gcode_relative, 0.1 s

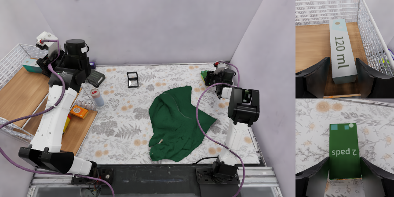R 585 -379 53, 91 15 -38, 16 -99 0, 52. L 334 406 442, 35 93 -8, 94 -35 -2, 50. Camera -121 7 903, 55 2 -84, 0 -100 -3

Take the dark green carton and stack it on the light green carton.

T1 G91 G1 X-0.4 Y0.1 Z-0.9 A0.0 B0.1 C0.0 S75.8
T2 G91 G1 X0.0 Y0.0 Z0.0 A0.0 B0.0 C0.0 S6.8
